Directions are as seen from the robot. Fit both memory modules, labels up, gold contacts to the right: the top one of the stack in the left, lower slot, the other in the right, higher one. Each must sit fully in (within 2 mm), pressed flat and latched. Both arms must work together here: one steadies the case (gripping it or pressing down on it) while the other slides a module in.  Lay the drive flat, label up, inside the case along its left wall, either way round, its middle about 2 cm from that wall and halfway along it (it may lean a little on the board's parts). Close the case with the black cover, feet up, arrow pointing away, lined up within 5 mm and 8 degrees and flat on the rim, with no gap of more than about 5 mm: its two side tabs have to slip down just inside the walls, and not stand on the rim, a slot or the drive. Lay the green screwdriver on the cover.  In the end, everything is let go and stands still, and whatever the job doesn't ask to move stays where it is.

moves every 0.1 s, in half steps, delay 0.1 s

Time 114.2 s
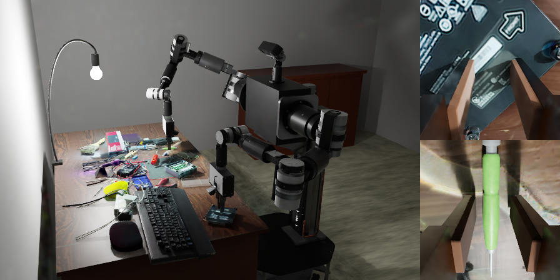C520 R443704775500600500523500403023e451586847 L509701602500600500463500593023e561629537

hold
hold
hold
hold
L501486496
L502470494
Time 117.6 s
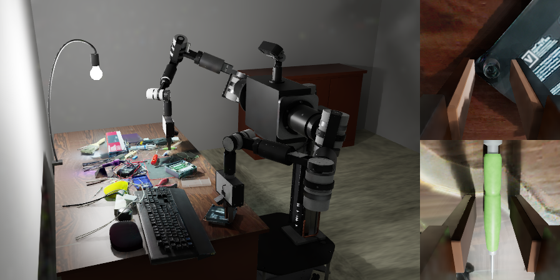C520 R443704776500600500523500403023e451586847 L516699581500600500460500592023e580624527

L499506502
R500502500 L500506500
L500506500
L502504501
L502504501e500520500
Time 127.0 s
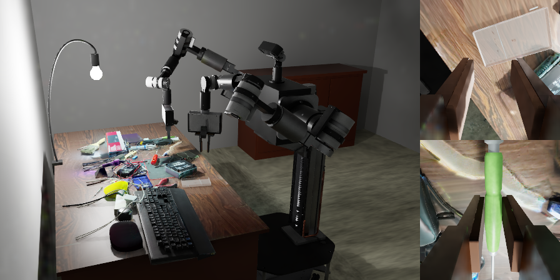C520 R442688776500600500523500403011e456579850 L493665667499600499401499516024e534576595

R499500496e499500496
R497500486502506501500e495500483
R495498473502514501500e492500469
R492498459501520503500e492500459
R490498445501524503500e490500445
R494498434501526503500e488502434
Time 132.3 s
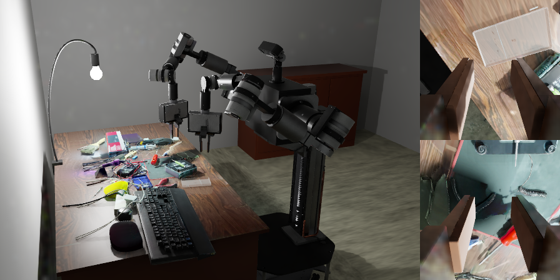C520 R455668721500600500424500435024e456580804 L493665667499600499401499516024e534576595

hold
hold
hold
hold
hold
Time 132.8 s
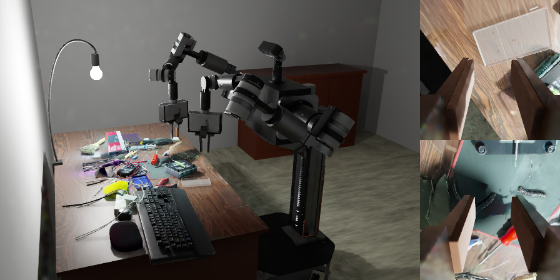C520 R455667721500600500424500435024e456580804 L493665667499600499401499516024e534576595

hold
hold
hold
hold
hold
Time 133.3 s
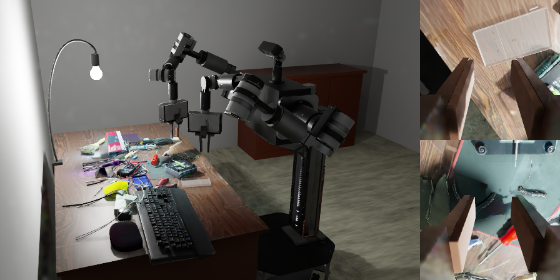C520 R455667721500600500424500435024e456580804 L493665667499600499401499516024e534576595

hold
hold
hold
hold
hold
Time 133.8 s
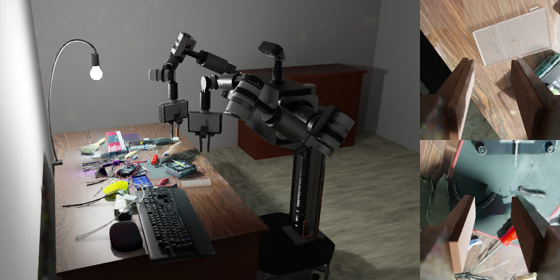C520 R455667721500600500424500435024e456580804 L493665667499600499401499516024e534576595

done
